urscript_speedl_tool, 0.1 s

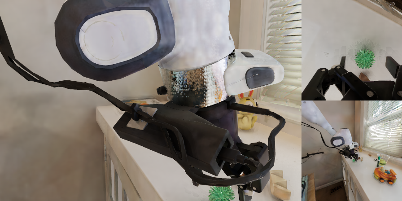R 105 210 355, 25 94 24, -71 0 71, 76. Camera 238, 0 20 98, 100 0 0

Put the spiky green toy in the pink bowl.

speedl(in_tool([0.004, 0.000, 0.003, 0.00, 0.00, 0.00]), a=5)
rq_move(34)
